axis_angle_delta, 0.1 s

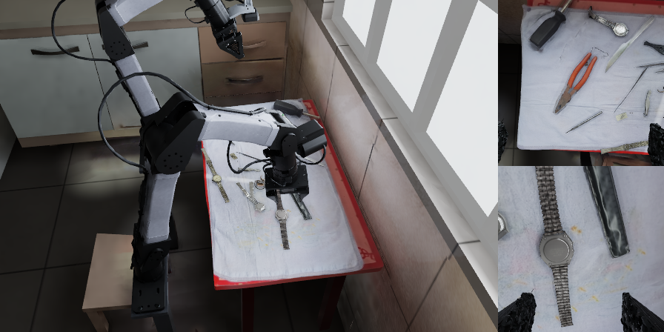R 359 -108 88, 16 7 -98, 98 -17 14, 58. L 280 277 313, 48 0 -88, 2 -100 1, 94. Camera 149 -784 884, 11 71 -70, 99 -15 1

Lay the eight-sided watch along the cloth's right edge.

right position: -0.1 0.4 -1.3; rotation: -0.52 0.31 0.79 4.5; gripper: 5.7
